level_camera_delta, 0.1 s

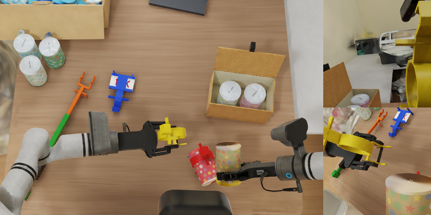R 165 1122 234, -73 68 9, 64 63 43, 57. L 24 1130 323, 97 19 14, 12 12 -99, 40. Camera 1324, 0 94 34, 100 0 0

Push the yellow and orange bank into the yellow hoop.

R474488487486487504483 L501500499500500500460
